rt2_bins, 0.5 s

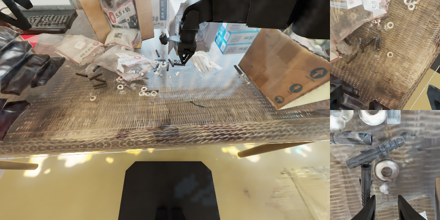R 667 -59 13, 1 0 -100, 100 -5 1, 26. L 481 290 248, 11 -18 -98, -87 -49 -1, 99. Base. Camera 219 26 332, 50 0 -86, 0 -100 0

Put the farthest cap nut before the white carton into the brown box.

0 126 140 127 128 128 129 187 128 128 128 128 128 128 3 128 128 128
